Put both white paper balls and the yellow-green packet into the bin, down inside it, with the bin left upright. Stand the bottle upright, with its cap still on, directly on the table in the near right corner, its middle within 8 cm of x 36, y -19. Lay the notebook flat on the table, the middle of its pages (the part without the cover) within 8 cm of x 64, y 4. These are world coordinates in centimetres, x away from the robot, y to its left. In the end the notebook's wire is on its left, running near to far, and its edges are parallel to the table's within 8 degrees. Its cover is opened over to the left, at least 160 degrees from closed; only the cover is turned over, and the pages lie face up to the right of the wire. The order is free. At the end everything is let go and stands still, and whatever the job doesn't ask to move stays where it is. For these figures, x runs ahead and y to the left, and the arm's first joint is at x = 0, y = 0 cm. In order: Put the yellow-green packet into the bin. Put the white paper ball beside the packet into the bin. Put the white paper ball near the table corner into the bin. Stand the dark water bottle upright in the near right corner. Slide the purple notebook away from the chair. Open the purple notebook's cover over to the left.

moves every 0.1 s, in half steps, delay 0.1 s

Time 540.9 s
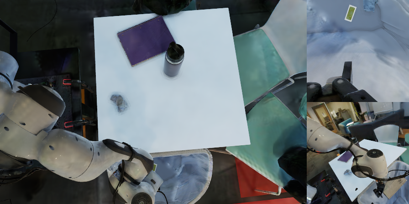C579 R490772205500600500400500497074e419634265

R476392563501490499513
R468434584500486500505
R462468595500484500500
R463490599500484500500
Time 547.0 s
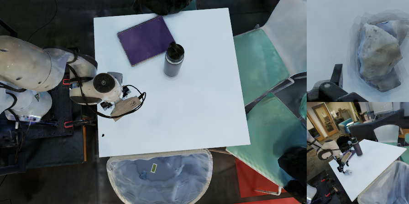C579 R458768303500600501420501441087e399606298

R506542500
R506536500
R506530500
R506528500
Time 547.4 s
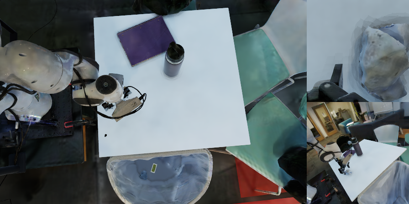C579 R458772303499600502420501441087e405609298

R503528500
R503528500
R501524499
R503518500497502500460
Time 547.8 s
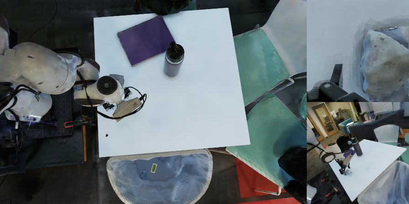C579 R458775304499600502420501441087e407611298

R503512500496502498460
R504508499496502498460
R501506499496502498460
R501506499497502500460
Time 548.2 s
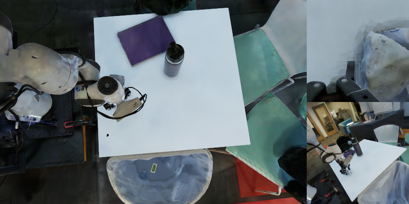C579 R459776304500600501419500441056e409612298

R500506500497502500460
R500506500497502500460
R500504500500500500460
R500502500500500500460
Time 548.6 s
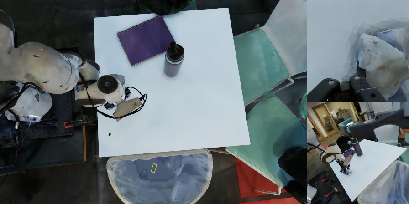C579 R459777304500600500419500441047e409612299

hold
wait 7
R501468499
R501436499
R508424473500504500490
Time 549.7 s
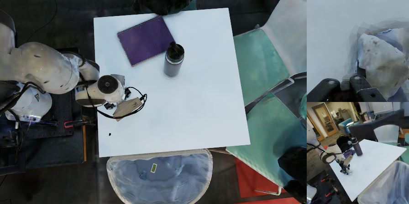C579 R459776303500600500419500442047e408611298

R515420448499508501490
R516426431500510503490
R518446422500512503490
R521464419503512503490
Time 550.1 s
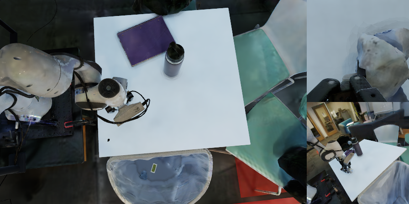C579 R463768296501600499416500446047e402608296

R523478419503512503490
R515486440503510503490
R518490440501510504490
R521496437503510506490
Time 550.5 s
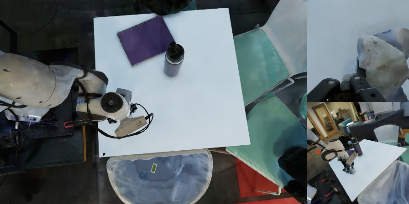C579 R467765282502600499412501453047e401607291

R527498426503512506490
R522500442504510504490
R525502439504510504490
R527502437504510504490
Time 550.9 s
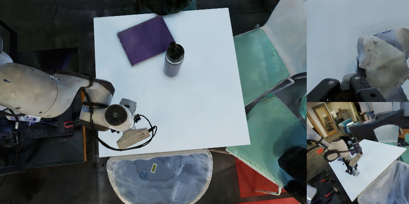C579 R471764271501600498409501459047e402609288

R532500428504512504490
R525500444503508503490
R527500440503510503490
R528500439504510504490
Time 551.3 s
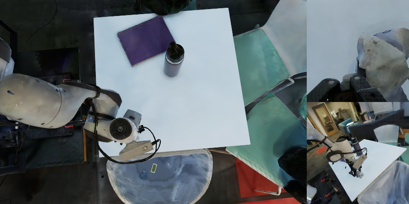C579 R475765260501600498406501465047e405611284

R533500429504512504490
R528500445506510503490
R530500440506510503490
R531500439506510503490
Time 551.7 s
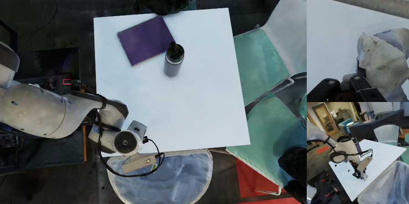C579 R479765249501600498404500471047e407614281

R537500431506512503490
R531500448506508503490
R534500445506510503490
R535500441506510503490
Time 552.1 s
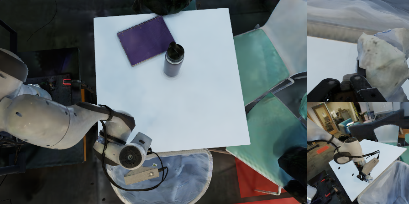C579 R483765238501600498403500478047e410617277

R540498431506512503490
R533498448507510502490
R536500445507510502490
R539500442507510502490
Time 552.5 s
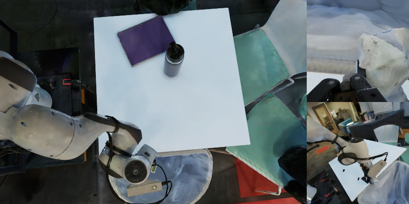C579 R487765227500600498401500484047e413621273

R544498433506512500490
R538498449506508500490
R538510449506510500490
R539522448507510502490
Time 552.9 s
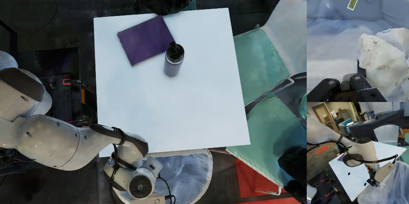C579 R491765216500600497400500490047e415626268

R545530440507512502490
R539554454507510502490
R534572472506506500490
R527578491506504500490
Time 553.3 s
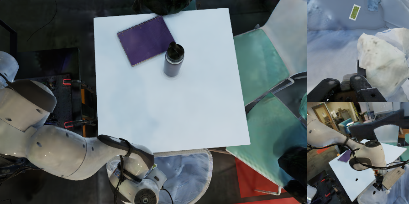C579 R493771206500600498400500496046e419634264

R527572503
R528544507
R527530508
R525522510
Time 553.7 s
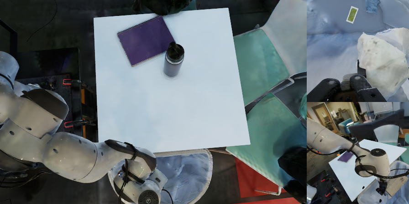C579 R494782205498600498400498496046e423641261

R524520511
R522520512
R522518512
R522516512
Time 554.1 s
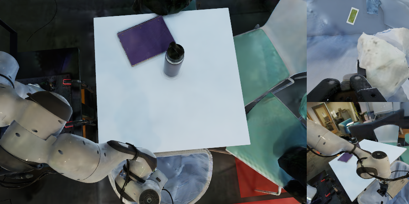C579 R494786205498600498400498496046e424644260

R522514512
R521514514
R521510514504502496490
R522506515504500496532
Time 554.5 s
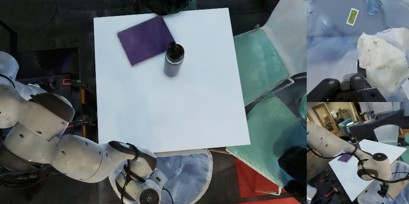C579 R494788205498600498400498496046e425646260

R522500515504500496532
R522496515504500496532
R522494515504500496525
R521494516504500496516
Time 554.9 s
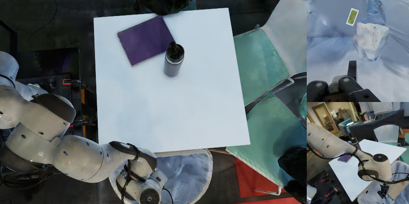C579 R495789205498600498400498496071e425647260

R516494515504500496508
R509496510
R503498506
hold
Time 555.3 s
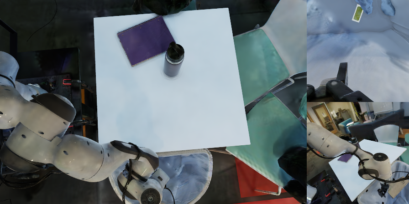C579 R497789206500600500400500497079e425647260

hold
hold
hold
hold
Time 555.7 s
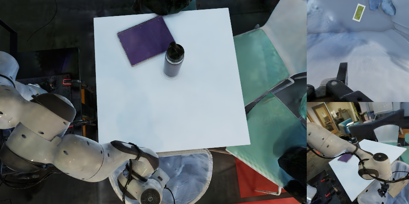C579 R497789207500600500400500496079e425646260

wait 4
R497464500
R497430500
R497384506
R494346511
R492336542499494501487
R490340572497490503487
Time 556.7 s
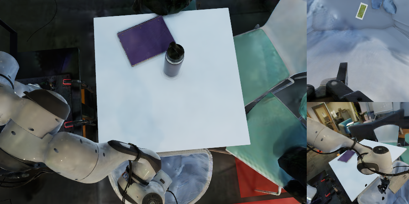C579 R500772206501600501400501496076e422638263

R492360607498484504490
R493380629497482506500
R494392636496480504500
R494398636496482504500
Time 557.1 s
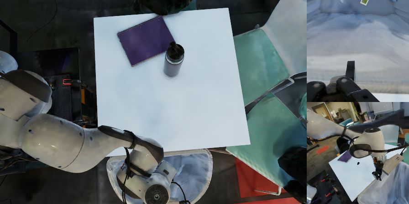C579 R504753222501600502401501486066e416625271

R494398633496482504500
R494398630494484503500
R496396626494484503500
R496398626496484501500
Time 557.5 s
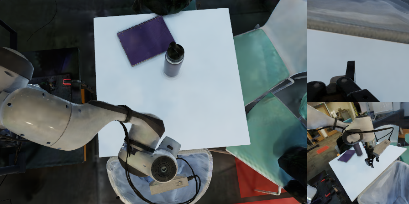C579 R507739243500600502403501475066e410616280

R497398624496484501500
R499398620493484501500
R500400619493484501500
R503402619493486501500
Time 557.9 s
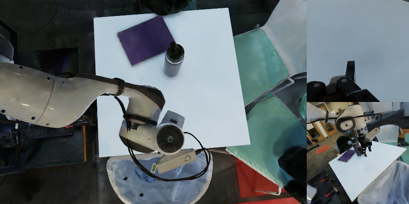C579 R510724263500600503407501464066e404610287

R505402618493486501500
R508402615493486501500
R511416601493488501500
R515432587493490501500
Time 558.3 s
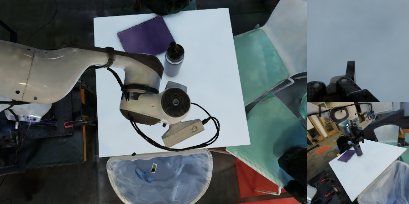C579 R512710283499600503411501455066e400607293

R515446576493490501500
R512464549494494500500
R513474553493496498500
R516480559493496498500
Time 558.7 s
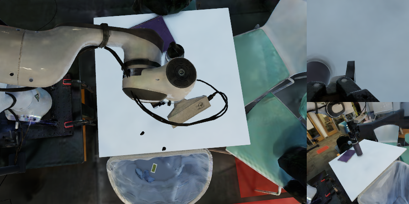C579 R514703294499600503414501449066e399606296

R518480573492494500500
R516484562493496501500
R520490566493496501500
R527498568494496500500
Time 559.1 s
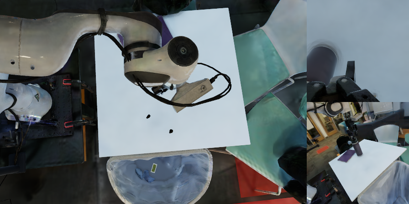C579 R515700306499600503417501444066e399606298

R531504575494494500500
R528506561494496500500
R530506565493496501500
R530504568492496500500
